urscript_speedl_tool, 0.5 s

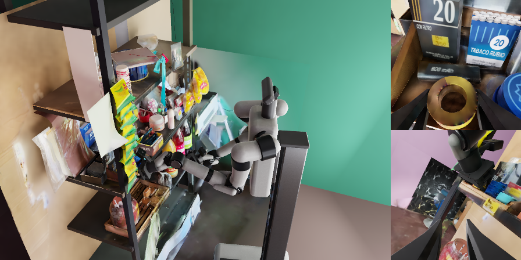R -67 1233 1480, -64 -26 -72, -56 -49 67, 26. L -301 1173 1362, -91 39 12, 13 0 99, 49. Base. Camera 1197, 0 56 83, 100 0 0

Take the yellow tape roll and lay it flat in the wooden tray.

speedl(in_tool([0.000, 0.000, 0.000, 0.00, 0.00, 0.00]), a=5) # right
rq_move(181) # right
speedl(in_tool([0.002, -0.004, 0.001, 0.01, 0.00, 0.00]), a=5) # left
rq_move(132) # left
set_base([0.000, 0.000, 0.000])
